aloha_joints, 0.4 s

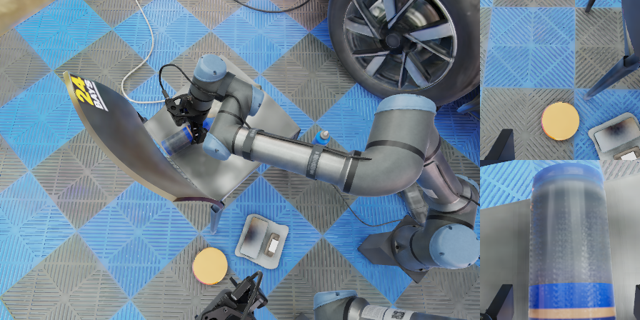R joints -66 -137 -57 -61 109 -51, 800 64 463, 9 38 -92, 97 -25 -1, 80. L joints -44 -53 -110 -84 71 40, 370 299 756, 49 3 -87, 3 -100 -2, 88. Camera 400 207 1383, 22 -21 -95, -70 -72 0
[-0.769, -0.926, -1.923, -1.467, 1.241, 0.692, 1.00, -1.154, -2.399, -1.003, -1.060, 1.894, -0.883, 0.91]

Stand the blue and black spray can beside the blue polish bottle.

[-0.769, -0.926, -1.923, -1.467, 1.241, 0.692, 1.00, -1.144, -2.426, -1.006, -1.028, 1.894, -0.876, 0.92]
